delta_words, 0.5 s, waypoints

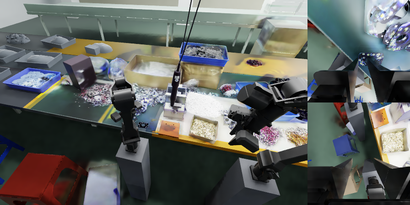R 290 467 304, -37 93 2, 47 17 87, 53. L -151 684 571, 9 99 -14, 76 2 65, 18. Camera 715, 0 68 73, 100 0 0

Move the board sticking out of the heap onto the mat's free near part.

R right 0 tipaway 0 close 1 L down 10 tipaway 0 close 6
